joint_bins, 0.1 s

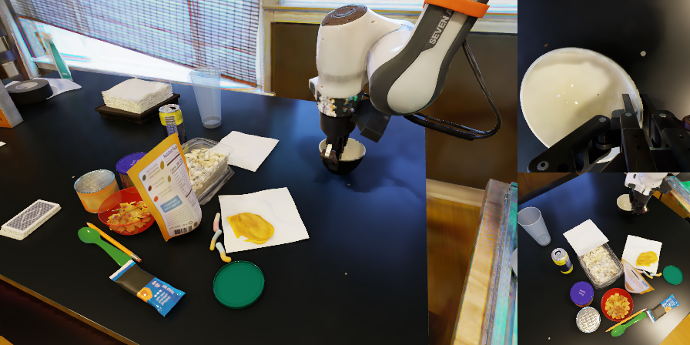R joints -8 12 -3 -149 -39 160 22, 428 -82 50, 2 -22 -98, -9 97 -22, 12. Camera 225 501 463, 48 -65 -59, -82 -58 -3

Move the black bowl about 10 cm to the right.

129 128 127 128 127 128 129 0
